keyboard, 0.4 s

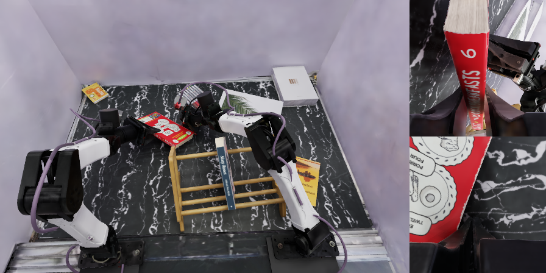R -108 811 589, -84 49 22, 24 -2 97, 0. L -197 734 514, 50 56 66, 34 -83 44, 17. Camera 830, -1 83 56, 100 2 0

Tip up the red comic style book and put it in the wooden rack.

L> r1 x14
